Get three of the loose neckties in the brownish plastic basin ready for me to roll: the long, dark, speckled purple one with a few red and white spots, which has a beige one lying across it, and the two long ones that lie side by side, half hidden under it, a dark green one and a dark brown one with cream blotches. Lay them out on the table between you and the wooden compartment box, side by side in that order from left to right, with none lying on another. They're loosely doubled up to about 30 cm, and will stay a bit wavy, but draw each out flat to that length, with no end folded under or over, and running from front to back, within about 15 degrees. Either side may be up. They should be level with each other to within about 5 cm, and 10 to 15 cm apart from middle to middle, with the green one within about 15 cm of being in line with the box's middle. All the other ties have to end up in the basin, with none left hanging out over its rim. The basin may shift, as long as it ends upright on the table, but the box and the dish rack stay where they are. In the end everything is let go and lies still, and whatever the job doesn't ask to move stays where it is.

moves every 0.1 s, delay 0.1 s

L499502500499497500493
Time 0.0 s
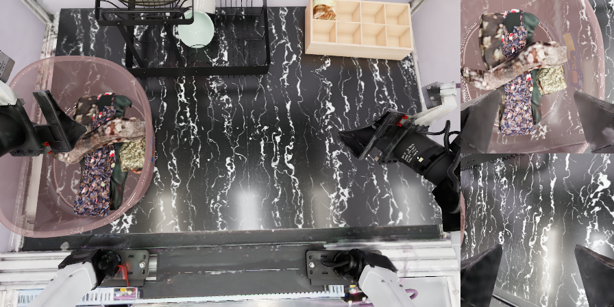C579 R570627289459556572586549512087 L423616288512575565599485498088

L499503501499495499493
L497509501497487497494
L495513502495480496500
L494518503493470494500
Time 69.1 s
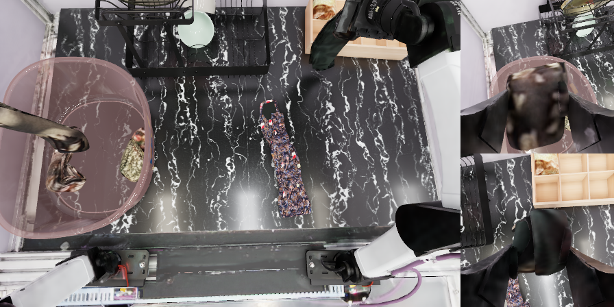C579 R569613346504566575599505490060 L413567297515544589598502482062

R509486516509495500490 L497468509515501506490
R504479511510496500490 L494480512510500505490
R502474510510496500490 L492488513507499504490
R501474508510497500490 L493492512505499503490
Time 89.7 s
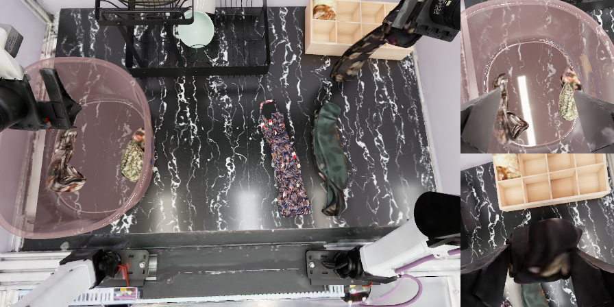C579 R595611345507568573598510482066 L419616300505572569600500492087

R523486530513491498490
R516479525513492498490
R512474521513494498490
R508470516513495497490
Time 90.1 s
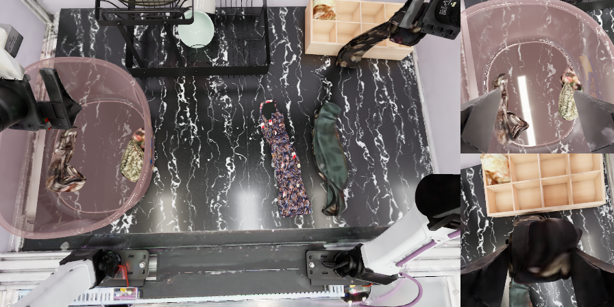C579 R602617350503568573598511485066 L419616300505572569600500492087

R505470513512495498490
R504470511512496498490
R504471510511496498490
R505471510511496498490
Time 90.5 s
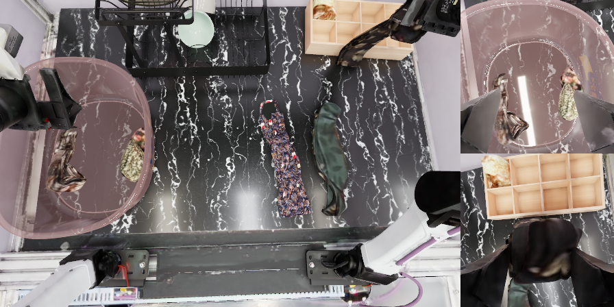C579 R603617351503567574598511486066 L419616300505572569600500492087

R505471510511496498490
R504473509510497498490
R503479507508498498490
R500488504504498499490
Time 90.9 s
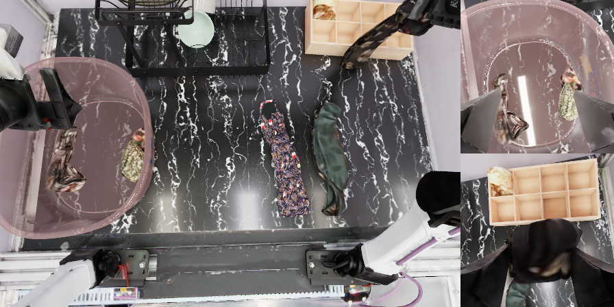C579 R604612353502562579599511489066 L419616300505572569600500492087

R498495501
R499497499
R499502498
R500505498
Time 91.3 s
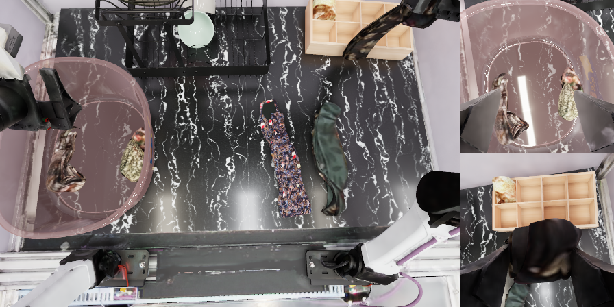C579 R604608355501559581599510492066 L419616300505572569600500492087

R500505498
R500505498
R500504498
R500505498
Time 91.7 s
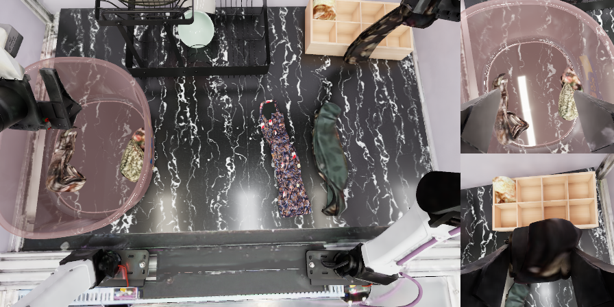C579 R604608355501559581599510492066 L419616300505572569600500492087

R500504498
R500504498
R500504498
R500503499
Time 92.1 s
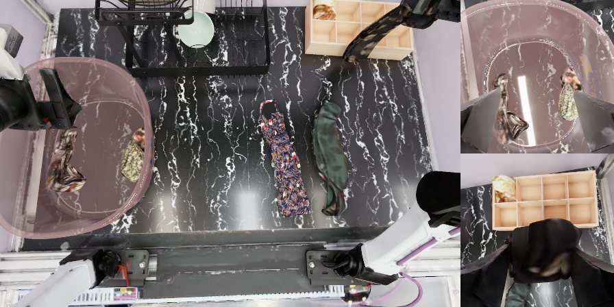C579 R604609354500559581599511492066 L419616300505572569600500492087

R500503499
R500502500
hold
hold
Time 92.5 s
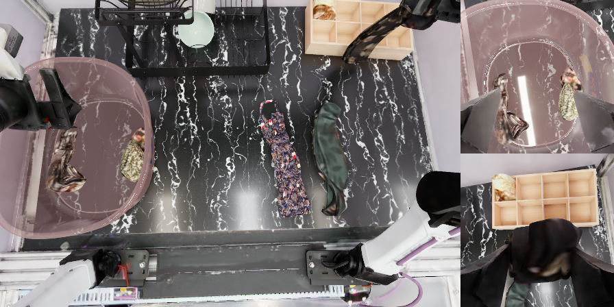C579 R604609354500560580599511492066 L419616300505572569600500492087

hold
hold
R501505495
R501508490
R501515475498501500490
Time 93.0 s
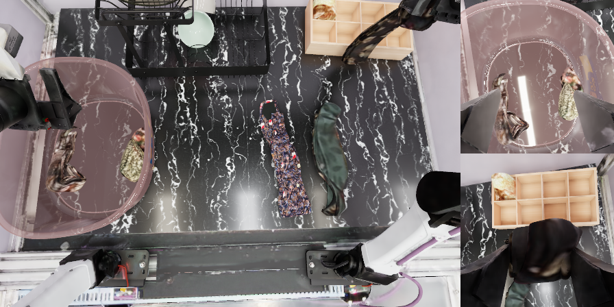C579 R604612354500562579599511491066 L419616300505572569600500492087

R503505463501501498490
R505498447504501497490
R507496440506500496490
R508504438504499496490
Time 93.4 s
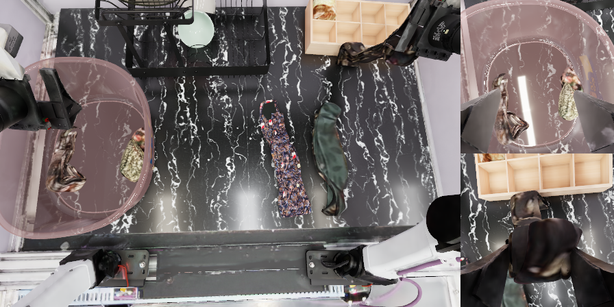C579 R603626339500571570599512488066 L419616300505572569600500492087

R507514440500498496490
R505525443496497496490
R502534442491496497490
R501537440489496497490
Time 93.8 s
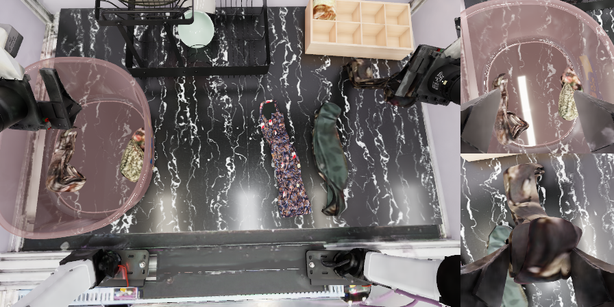C579 R605634317502576565599509486066 L419616300505572569600500492087

R502537438488496497490
R503539434487497497490
R503541432486497498490
R503543431485497498490
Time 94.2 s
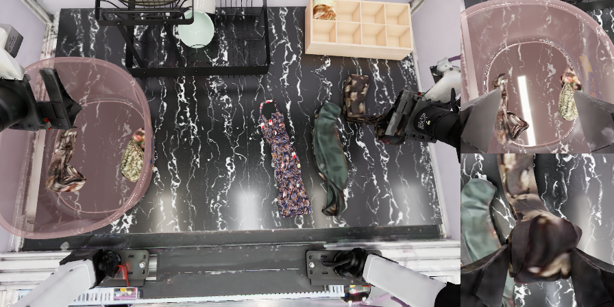C579 R606649297502585553599507486066 L419616300505572569600500492087

R503545431484497498490
R503543434484497497490
R503539439485497497490
R503532447487497497490
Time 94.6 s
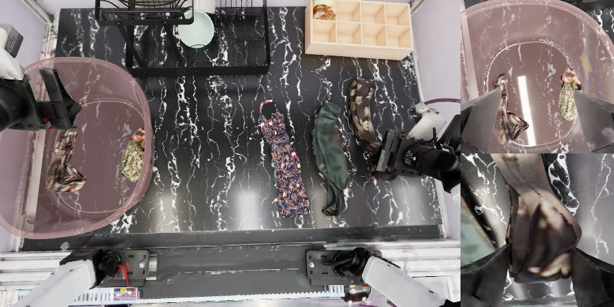C579 R606665274501593536599504485066 L419616300505572569600500492087

R503527454489497497490
R503520462492497497490
R504514468494497497490
R504508477496497498490
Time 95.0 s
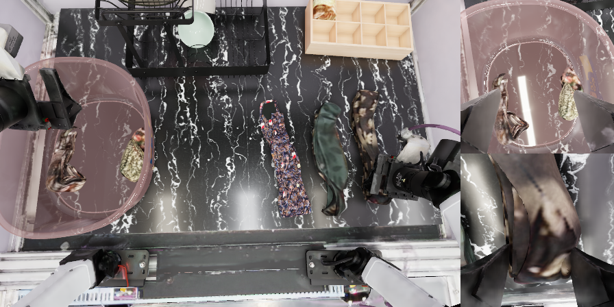C579 R607672262502596527599502485066 L419616300505572569600500492087

R503504484498497498490
R502502490499497498490
R500501493
R500500495
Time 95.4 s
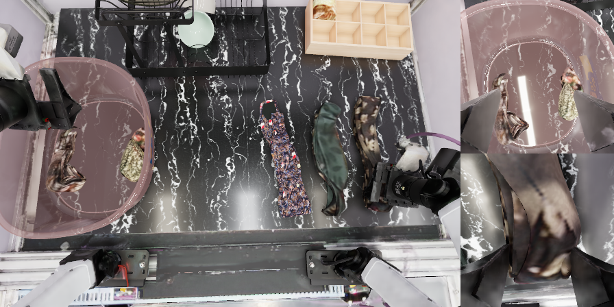C579 R608674258503597525599501486066 L419616300505572569600500492087

R500499496
R499500496
R499500496
R499500496
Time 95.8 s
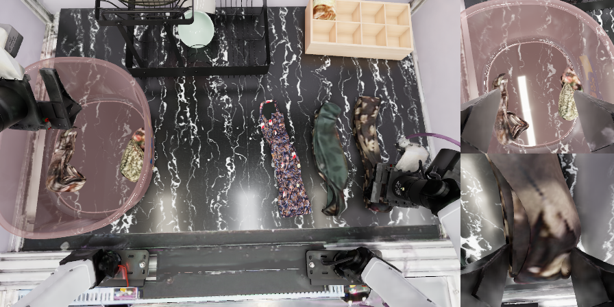C579 R608674258503597525599500487066 L419616300505572569600500492087

R499500497
R500500498
R499500498
R499500498
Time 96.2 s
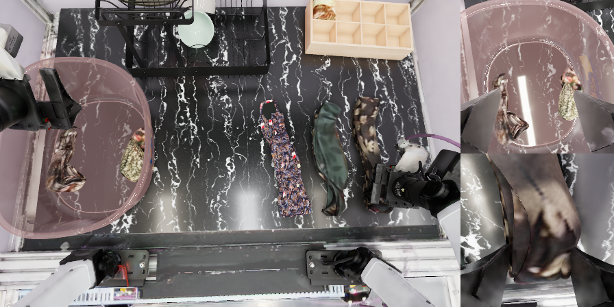C579 R608674258504597525599499488066 L419616300505572569600500492087

R499500498
R499500498
R499500498
R499500498
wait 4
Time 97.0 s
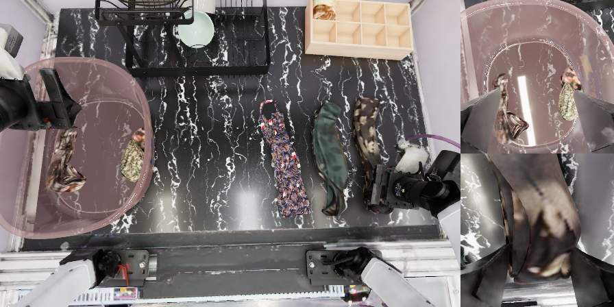C579 R608674257503597525599500488066 L419616300505572569600500492087

hold
hold
R500500501500500501522
R500500501500500501522
R500500501500500500521
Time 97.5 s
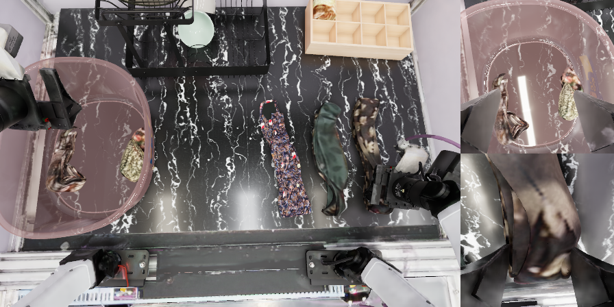C579 R608674257503597524599500488084 L419616300505572569600500492087

hold
R500500502
R500500502
R500500502
R500494503501500500500
R500487504502501500500
R500467506506502500500
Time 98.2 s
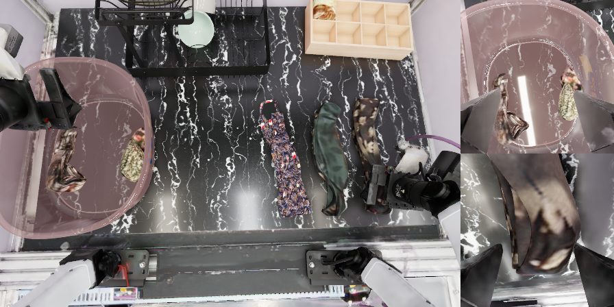C579 R608674257503597524599500488086 L419616300505572569600500492087

R501448510509503499500
R504431515513504498500
R505425516513505500500
R505434514510505502500
